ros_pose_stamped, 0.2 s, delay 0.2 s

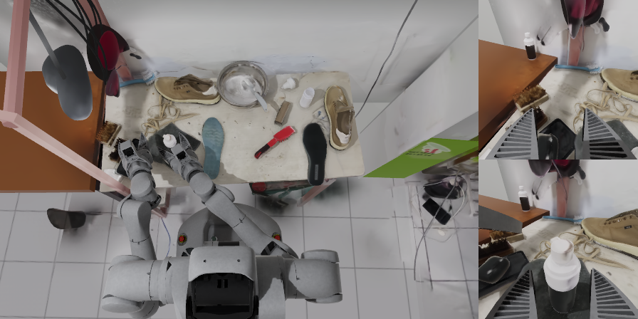R 495 235 73, 71 50 -50, 58 -82 0, 91. L 482 371 130, 73 36 -57, 44 -90 0, 79. Camera 44 -24 1302, 29 -2 -96, -1 -100 1
right_pose: {position: {x: 0.4950, y: 0.2349, z: 0.0734}, orientation: {x: -0.824, y: -0.263, z: -0.479, w: 0.151}}
right_gripper: {position: 0.0911}
left_pose: {position: {x: 0.4817, y: 0.3714, z: 0.1301}, orientation: {x: -0.864, y: -0.202, z: -0.449, w: 0.106}}
left_gripper: {position: 0.0791}

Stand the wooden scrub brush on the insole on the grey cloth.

right_pose: {position: {x: 0.4877, y: 0.2293, z: 0.0940}, orientation: {x: -0.825, y: -0.264, z: -0.477, w: 0.151}}
right_gripper: {position: 0.0924}
left_pose: {position: {x: 0.4818, y: 0.3716, z: 0.1299}, orientation: {x: -0.864, y: -0.202, z: -0.449, w: 0.106}}
left_gripper: {position: 0.0800}
